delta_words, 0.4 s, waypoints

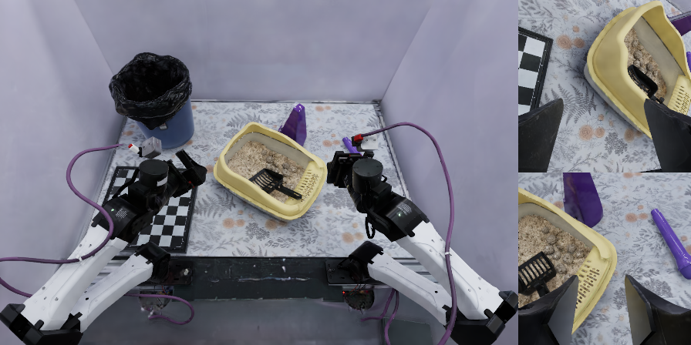R 237 631 436, -8 30 95, 100 7 6, 47. L -184 657 413, 18 44 88, 84 -53 10, 85. Camera 887, 1 84 54, 100 -2 0

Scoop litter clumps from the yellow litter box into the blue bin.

R left 86 down 66 near 20 tipnear 8 ccw 31 tipright 7 close 1 L right 0
